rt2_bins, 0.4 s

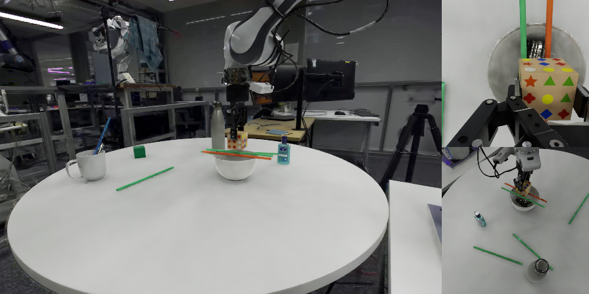R 597 -26 151, 1 -1 -100, -16 99 -1, 55. Camera 199 598 299, 58 -77 -24, -80 -60 -2

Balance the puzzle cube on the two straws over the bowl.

0 123 129 121 128 127 128 213
